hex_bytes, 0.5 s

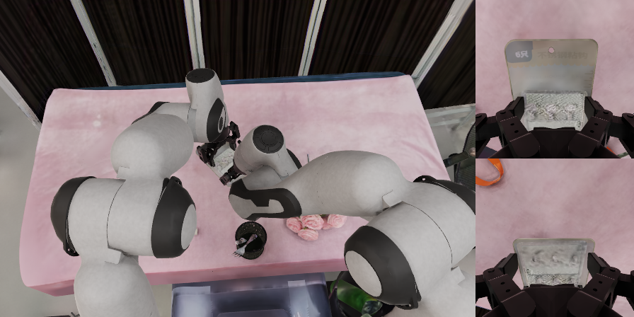R -10 1031 511, -21 95 24, -75 0 -66, 85. L -58 1037 566, 12 98 -13, 75 0 66, 75. Camera 1158, -1 88 47, 100 1 0

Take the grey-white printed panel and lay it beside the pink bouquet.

81B80584E8008008000038008008008008008003B7
